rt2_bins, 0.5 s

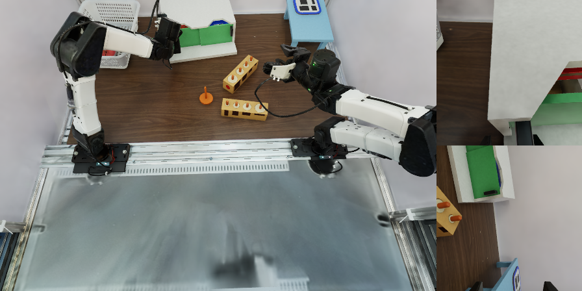R 279 -257 188, 89 42 -18, 24 -11 96, 46. L 476 172 79, 84 13 -53, 13 -99 -3, 29. Camera -291 -23 746, 39 -1 -92, -3 -100 0

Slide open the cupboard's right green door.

0 150 145 113 161 163 119 133 90 136 161 127 127 128 168
